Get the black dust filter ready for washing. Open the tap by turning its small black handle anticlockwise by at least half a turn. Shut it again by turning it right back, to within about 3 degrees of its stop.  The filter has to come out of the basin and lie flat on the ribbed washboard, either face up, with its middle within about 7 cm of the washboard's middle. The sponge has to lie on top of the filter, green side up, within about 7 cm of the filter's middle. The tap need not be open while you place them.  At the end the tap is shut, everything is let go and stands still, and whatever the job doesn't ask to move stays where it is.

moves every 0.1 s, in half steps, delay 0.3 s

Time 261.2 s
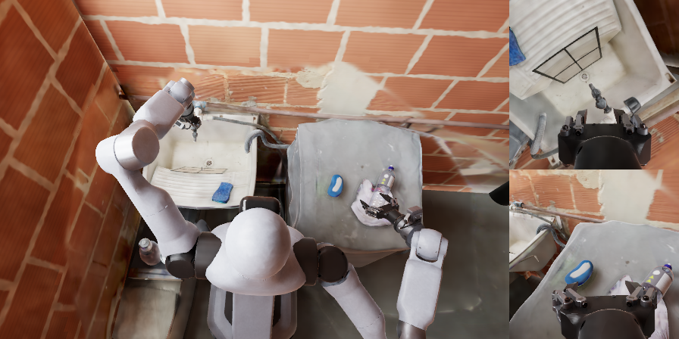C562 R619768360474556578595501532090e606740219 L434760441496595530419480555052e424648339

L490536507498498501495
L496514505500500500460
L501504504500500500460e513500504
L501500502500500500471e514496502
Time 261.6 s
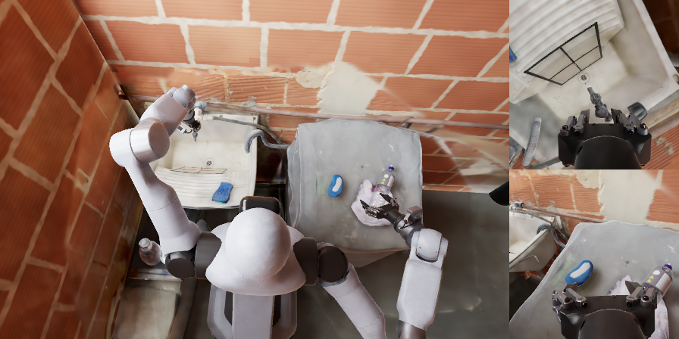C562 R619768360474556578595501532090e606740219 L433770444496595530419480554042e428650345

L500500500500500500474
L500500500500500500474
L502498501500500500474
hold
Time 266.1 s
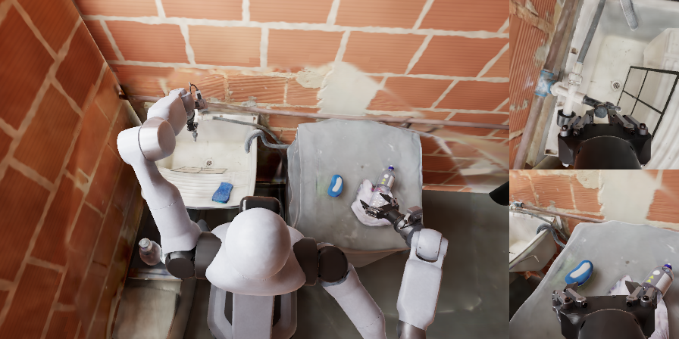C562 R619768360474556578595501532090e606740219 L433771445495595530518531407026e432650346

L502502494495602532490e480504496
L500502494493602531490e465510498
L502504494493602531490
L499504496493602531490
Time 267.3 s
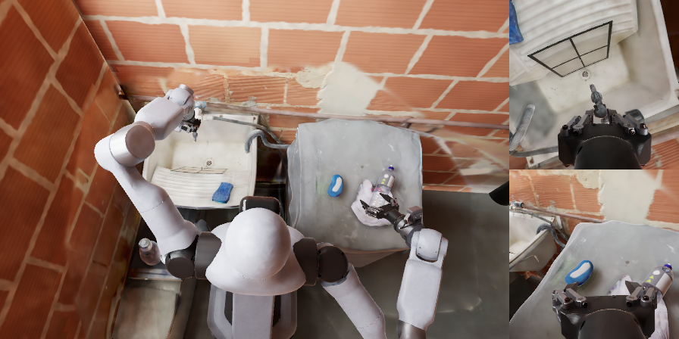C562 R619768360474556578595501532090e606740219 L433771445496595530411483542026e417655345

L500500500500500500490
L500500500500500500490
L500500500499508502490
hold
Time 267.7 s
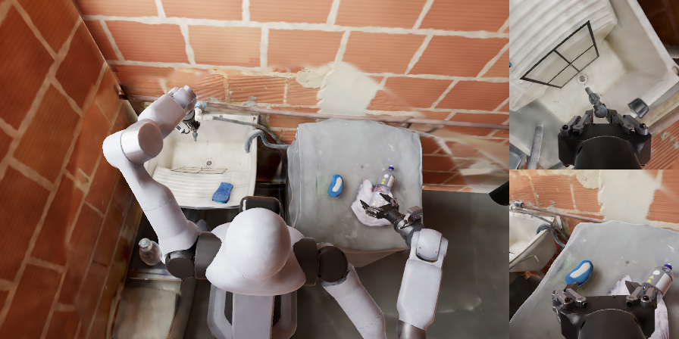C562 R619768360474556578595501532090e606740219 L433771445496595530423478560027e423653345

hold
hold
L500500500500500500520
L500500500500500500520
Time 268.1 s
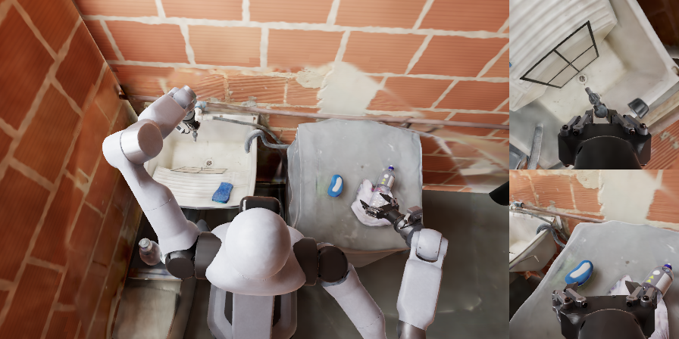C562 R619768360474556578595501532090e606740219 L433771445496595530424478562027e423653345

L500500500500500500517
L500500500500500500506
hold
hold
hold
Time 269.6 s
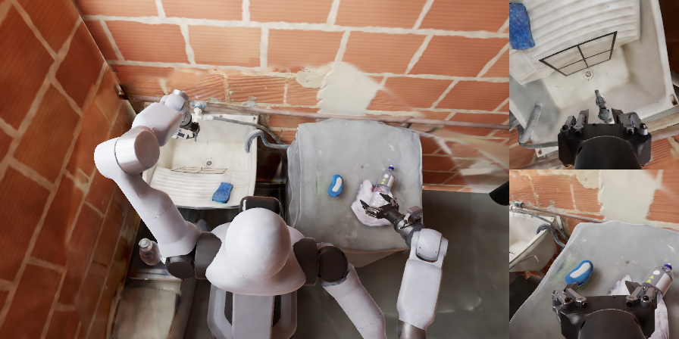C562 R619768360474556578595501532090e606740219 L433764434499593536405488528045e425643332

L495550432505430468500
L495556436506430466500
L496564441506432464500e438524491
L500570442504432464500e423536499
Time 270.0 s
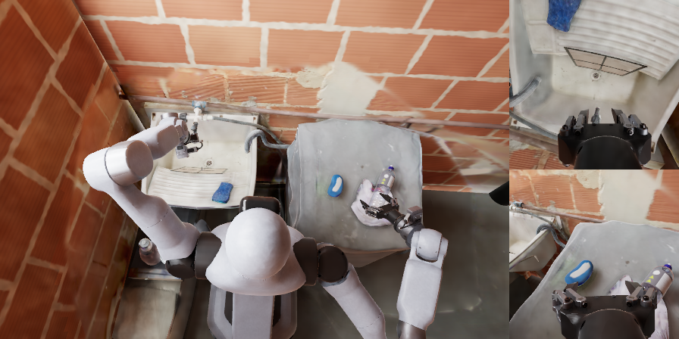C562 R619768360474556578595501532090e606740219 L432770422500591542404511476045e422640324

L505580447503432459494
L508586450503434459494
L506590452503434459493
L507590452504436457500
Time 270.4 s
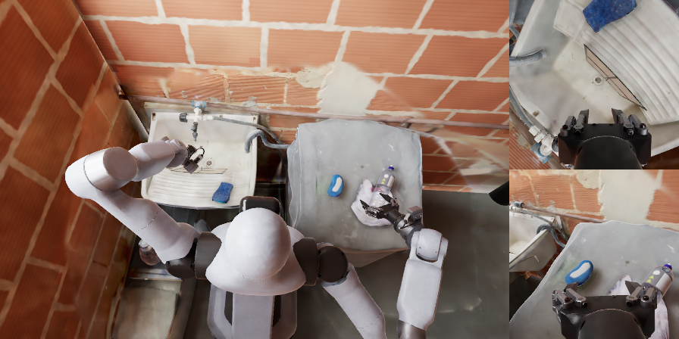C562 R619768360474556578595501532090e606740219 L431782412500588548434536434045e410646323

L507570462503452468500e421586508
L506550471502468478500
L506522487501484490500
L503510490499496498500e498504506
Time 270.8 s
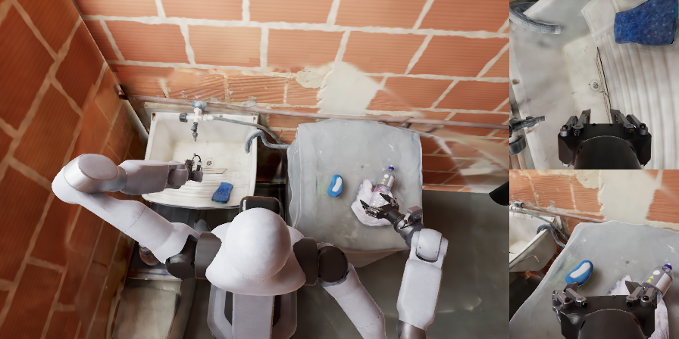C562 R619768360474556578595501532090e606740219 L431798405502585552482552416038e393660326

Le507492504
hold
L501502496
L501502496
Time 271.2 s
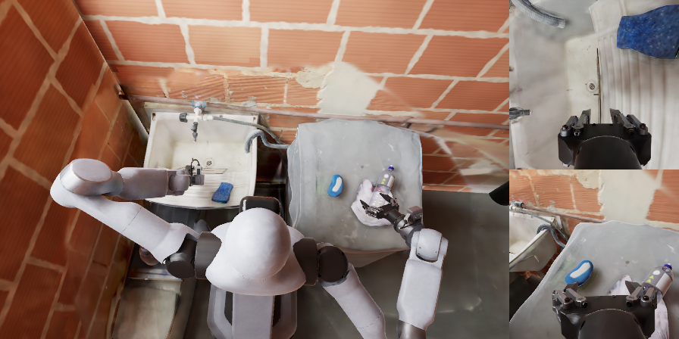C562 R619768360474556578595501532090e606740219 L432803403502585553495553416038e387668327

hold
hold
hold
L499516510
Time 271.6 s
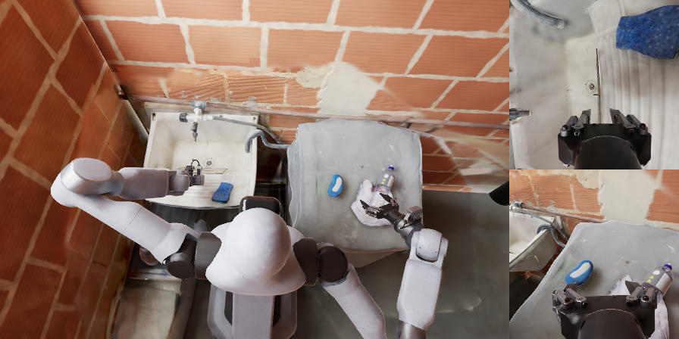C562 R619768360474556578595501532090e606740219 L432803402502585553494553416038e388668328

L500534521
L501550534498498499490
L502558538498498499490e525532572
L499546533500498500487e530518561
L498532522502500501492
L499514512502500501473
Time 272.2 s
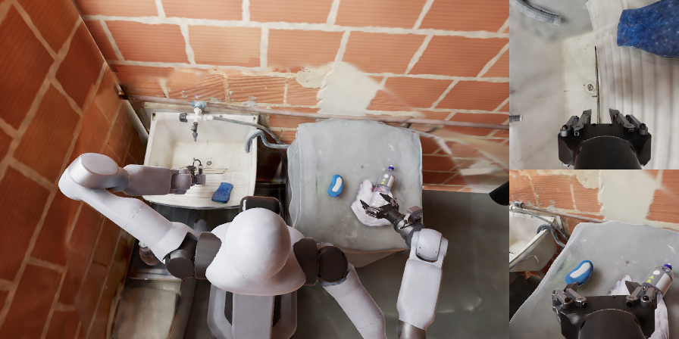C562 R619768360474556578595501532090e606740219 L432809405502585552495553415035e388671333

L501506504500500500476
L501498504500500500486
hold
hold
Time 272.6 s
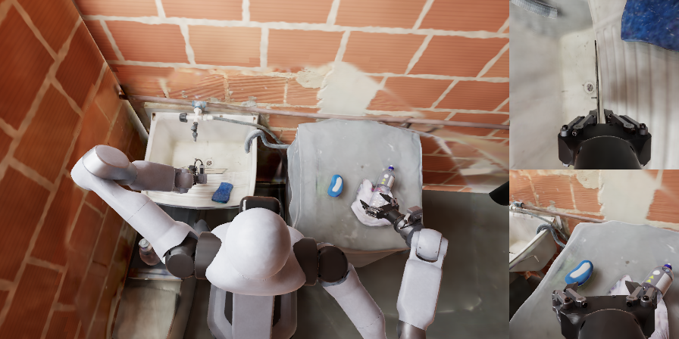C562 R619768360474556578595501532090e606740219 L432815410502585553495553415009e392675342

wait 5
L500480494502500499497
L499458487506500500497
L494436471515504498497
L487424459524508496497e482452418
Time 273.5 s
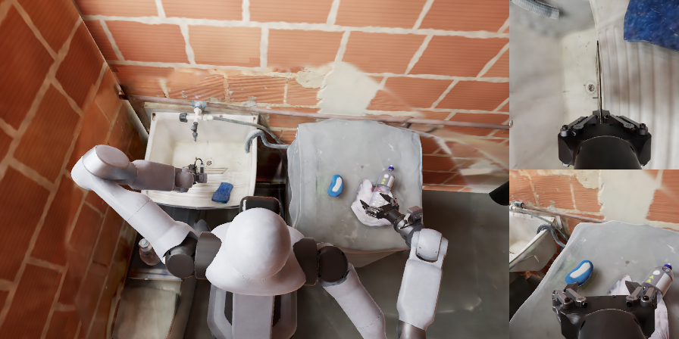C562 R619768360474556578595501532090e606740219 L432815410502585553495553415004e392674340

L473432434531510494497e479456405
L462440421535512495497
L458468407535510493497
L459486405536510491497
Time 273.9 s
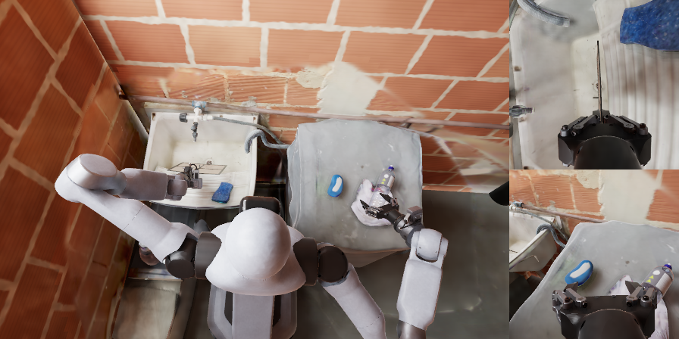C562 R619768360474556578595501532090e606740219 L430803404506577563493564423003e388668329

L456522398534510489497
L456542400534510489497
L457556409530506490497
L464552423527506491497
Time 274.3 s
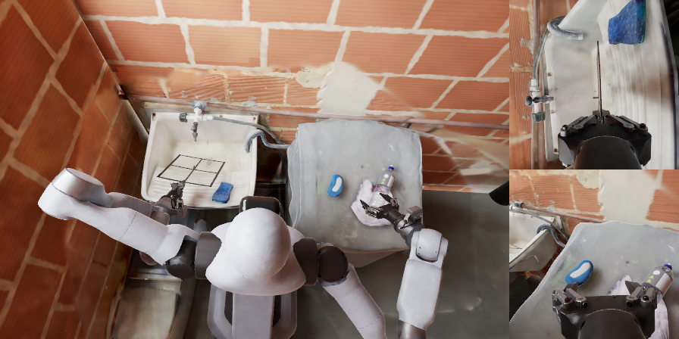C562 R619768360474556578595501532090e606740219 L423795388517556581490583445003e383669317

L477540448518504495497
L485532466511500499497
L498512485509500498497
L499510489
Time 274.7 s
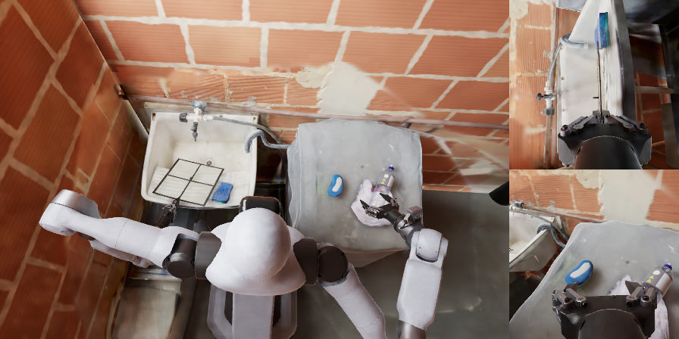C562 R619768360474556578595501532090e606740219 L418802373525537589493593464003e370690314

L501504496
Le496506486
Le497504489
hold
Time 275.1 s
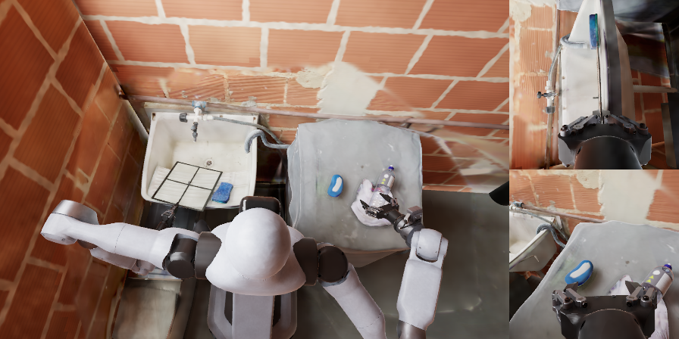C562 R619768360474556578595501532090e606740219 L416807368526532591494595468003e367699309

hold
hold
L501500498501500498514
L501500498500500500510
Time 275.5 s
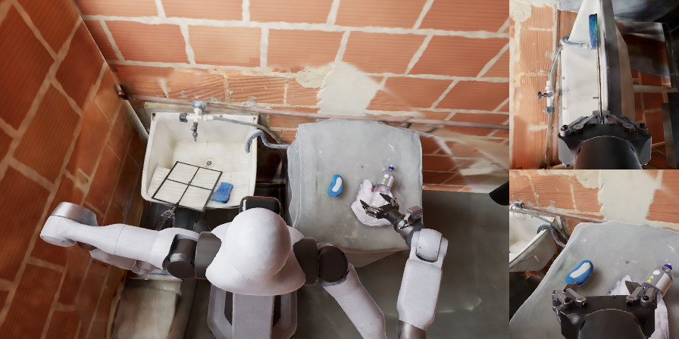C562 R619768360474556578595501532090e606740219 L416807368526532591494595469003e367699308

L500500500500500500507
L501496502
hold
hold
L495492488
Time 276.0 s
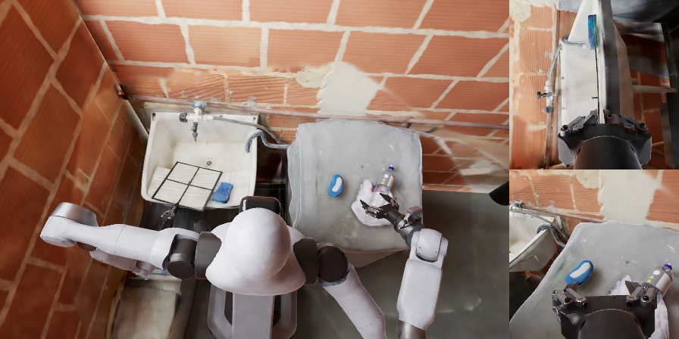C562 R619768360474556578595501532090e606740219 L416808367526532591494595468012e367699308

L491488473
L497484460498498493500
L506480456494498486500
L540470478484494460514
L570464503478488438514e508470500
L589460517477484429520e503480490
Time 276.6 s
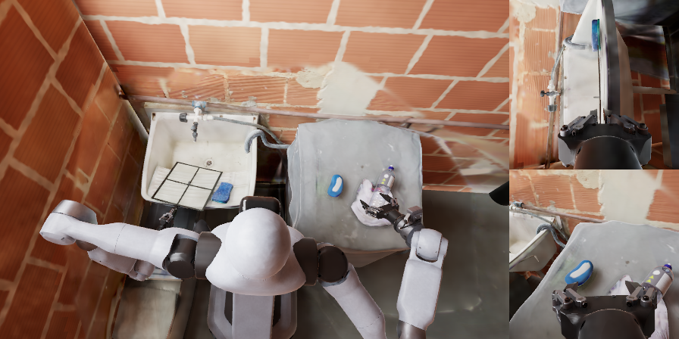C562 R619768360474556578595501532090e606740219 L416805362526531591498595468012e367697309

L588462519477482429513
L588474521476480431522
L587484525476478433516
L590496528474476432527
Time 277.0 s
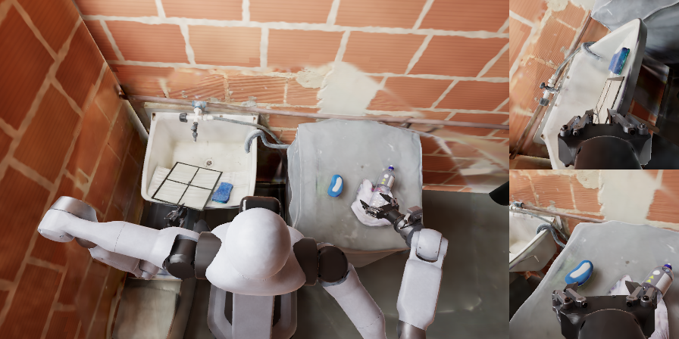C562 R619768360474556578595501532090e606740219 L429799362532534589540580455030e368694310

L590502528471474434520
L589508530469472435529
L589510532469472435520
L569504526479478450520
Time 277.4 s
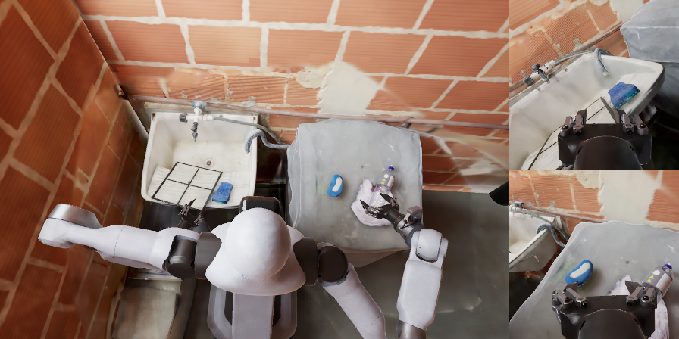C562 R619768360474556578595501532090e606740219 L445799366533536587578541453057e366700306

L546500520487486467511
L520500510494492486506
L507496506
hold
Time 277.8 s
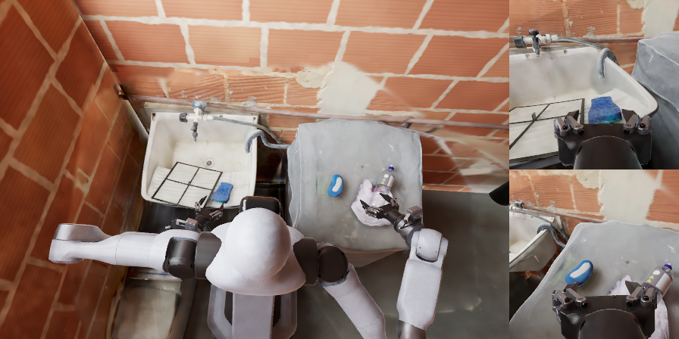C562 R619768360474556578595501532090e606740219 L459801371533540585593501463083e364716299

hold
hold
L503510511493500502500
L509522521486500504500
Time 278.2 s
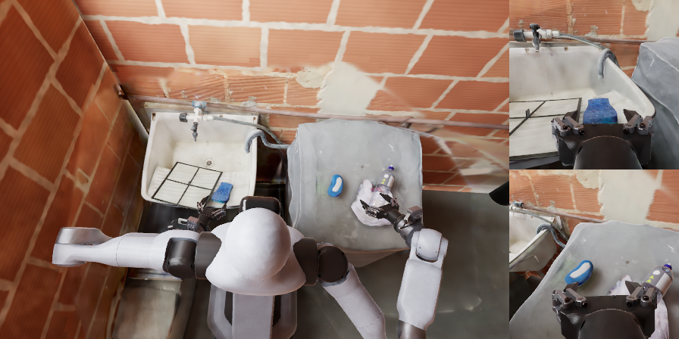C562 R619768360474556578595501532090e606740219 L462801372533541585594494466088e364720297

L513526533486500506500
L516532538484500506500
L514528537489500503500
L510520536
L505518524499500502500
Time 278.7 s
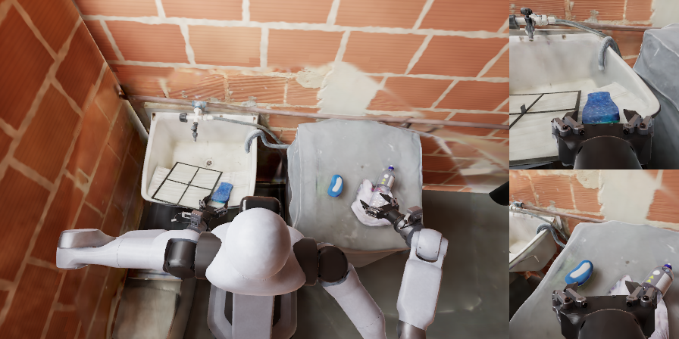C562 R619768360474556578595501532090e606740219 L464808375531551580594495467088e364725296

L502514515
L502506509498500499462
L499504504498498499462
L499500502500500500471
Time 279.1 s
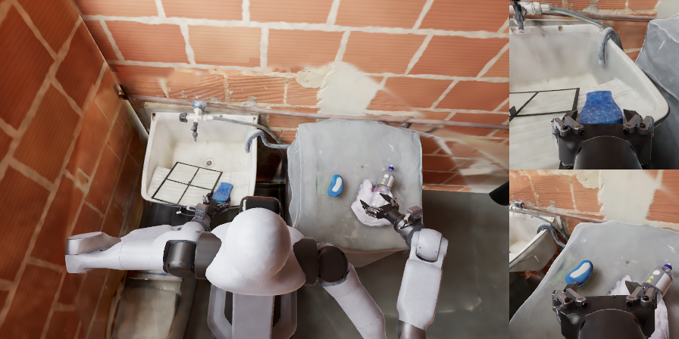C562 R619768360474556578595501532090e606740219 L466812381530554578594495467088e365733295

L500500500500500500490
L500500500500500500495
hold
hold
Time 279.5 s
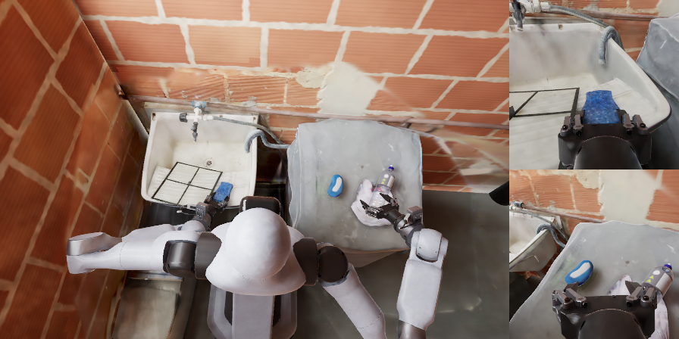C562 R619768360474556578595501532090e606740219 L466812381530555578594494467056e366735295

L498500499500500500506
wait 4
L500478506509502498500
L501454511516504496500
L493450510523516513500
L486450513530526532500
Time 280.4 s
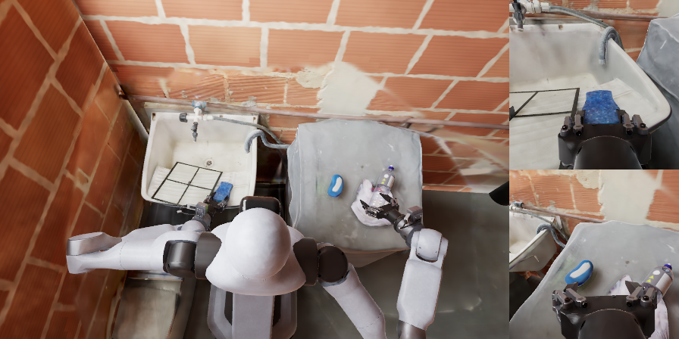C562 R619768360474556578595501532090e606740219 L466811382530554579594495467055e365733295

L476464510534534547500
L471474508535538558500
L462484508535538566500
L464484509535538568500
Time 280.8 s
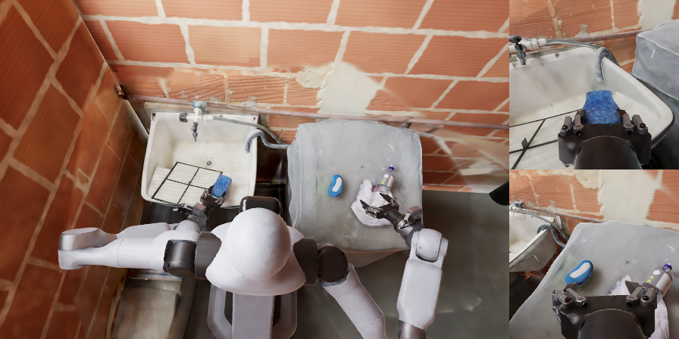C562 R619768360474556578595501532090e606740219 L464801385535542584588515455055e364723297

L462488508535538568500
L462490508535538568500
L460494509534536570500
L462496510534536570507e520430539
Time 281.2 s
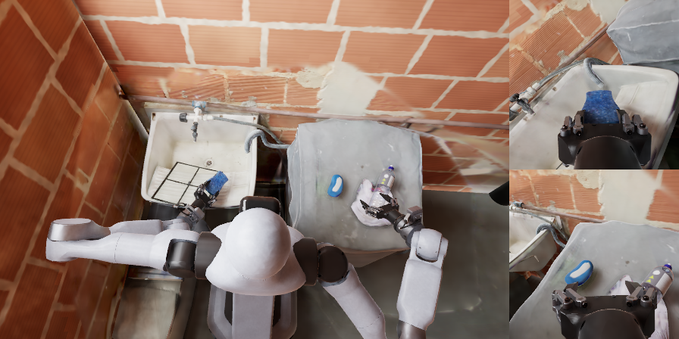C562 R619768360474556578595501532090e606740219 L458796387541537583554563445055e364708300

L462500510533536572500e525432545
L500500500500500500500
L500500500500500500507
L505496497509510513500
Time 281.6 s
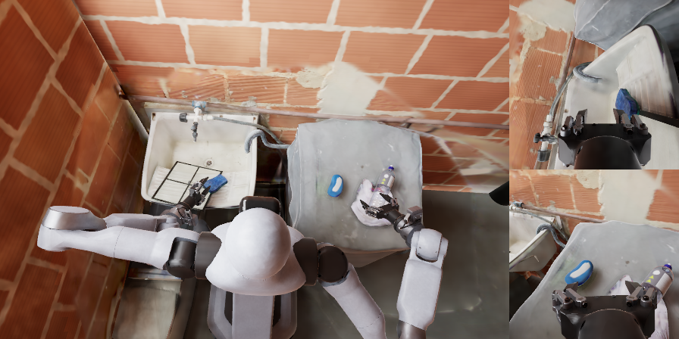C562 R619768360474556578595501532090e606740219 L451794388544538582500591458051e367695305

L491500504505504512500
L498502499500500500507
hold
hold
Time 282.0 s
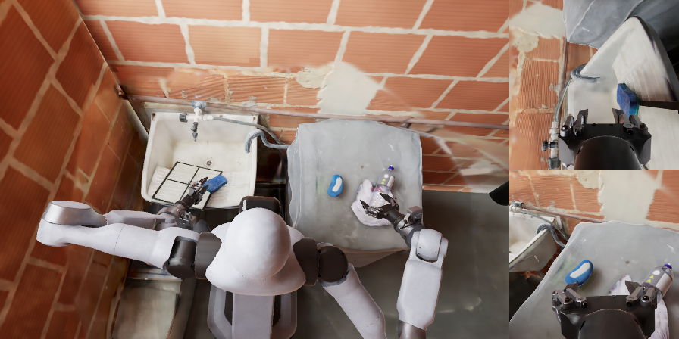C562 R619768360474556578595501532090e606740219 L450794389545538581493592461048e368692307

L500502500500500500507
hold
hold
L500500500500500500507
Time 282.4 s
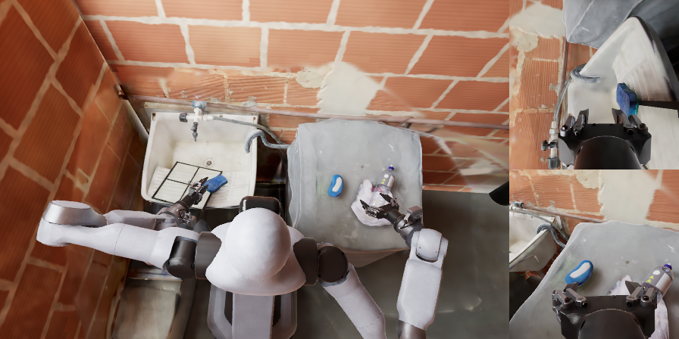C562 R619768360474556578595501532090e606740219 L450794389545538581493592461046e368692307

hold
hold
L500500500500500500507
hold
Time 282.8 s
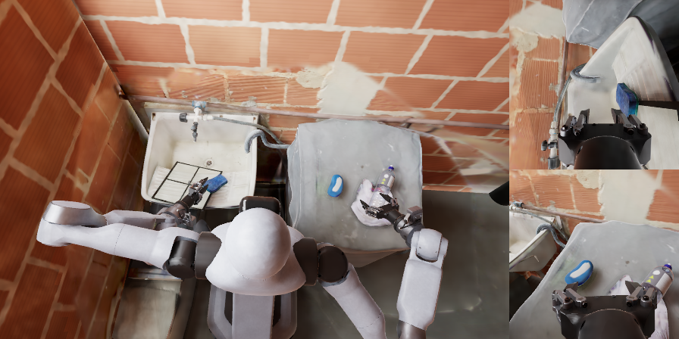C562 R619768360474556578595501532090e606740219 L450794389545538581493592461043e368692307

hold
L500500500500500500507
hold
hold
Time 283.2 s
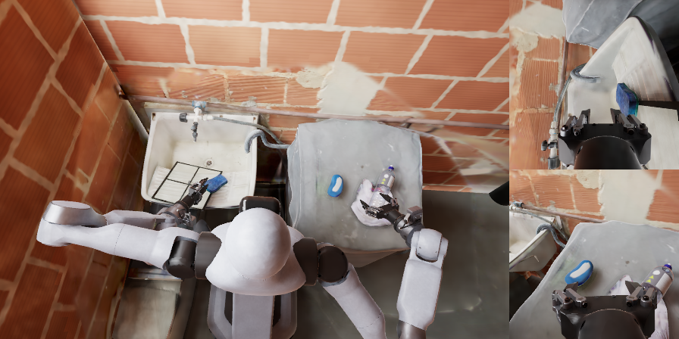C562 R619768360474556578595501532090e606740219 L450794389545538581493592461040e368692307

L500500500500500500507
hold
hold
L500500500500500500507
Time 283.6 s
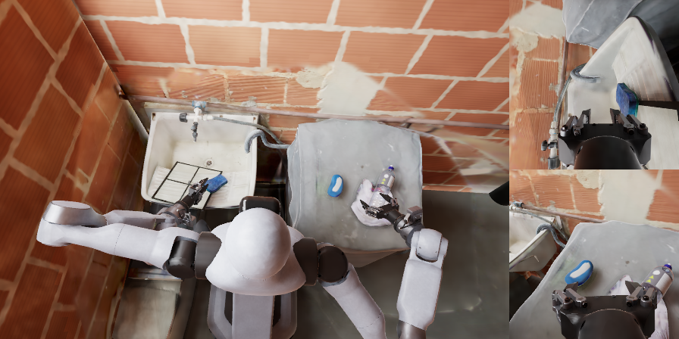C562 R619768360474556578595501532090e606740219 L450794389545538581493592461038e368692307

hold
hold
L500500500500500500507
hold
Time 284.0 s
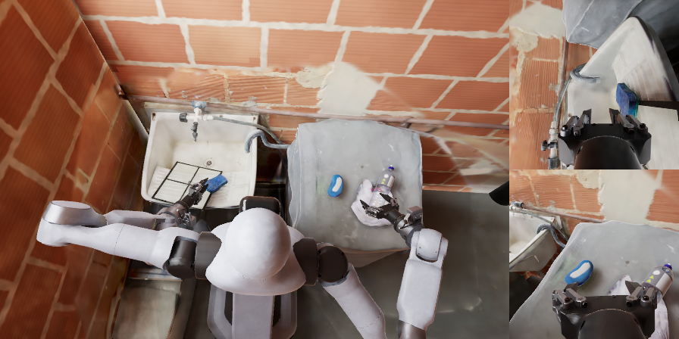C562 R619768360474556578595501532090e606740219 L450794389545538581493592461035e368692307

hold
L500500500500500500507
hold
hold
